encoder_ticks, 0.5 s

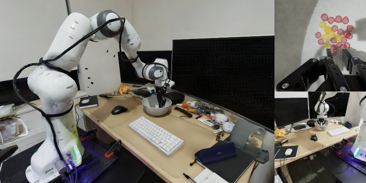R joints -4 36 -11 -106 9 142 25, 620 -154 45, 0 0 -100, 71 70 0, 26. Camera -217 -560 503, 76 56 -34, 58 -81 -4
2006,2461,1927,840,2148,3663,2331,26

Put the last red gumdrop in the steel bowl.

2021,2354,1908,835,2121,3562,2348,31
